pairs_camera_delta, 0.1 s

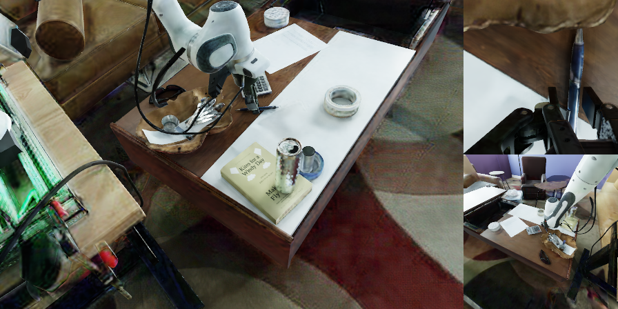R 77 -154 998, 28 60 75, 4 -79 62, 28. Camera 716, -10 -61 -79

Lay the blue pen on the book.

position x=+3 y=-2 z=+4 rotation rx=+0.5 ry=+0.1 rz=-0.1 grip=-28
